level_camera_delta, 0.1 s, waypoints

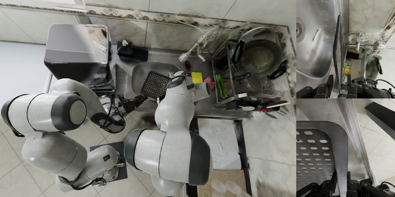R 160 904 245, -55 83 5, -37 -19 -91, 22. L 60 907 261, 83 12 55, 3 -98 17, 30. Camera 1014, 8 96 26, 100 -8 0

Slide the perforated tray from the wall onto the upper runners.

R499500500500499500478 L514507505499500500501
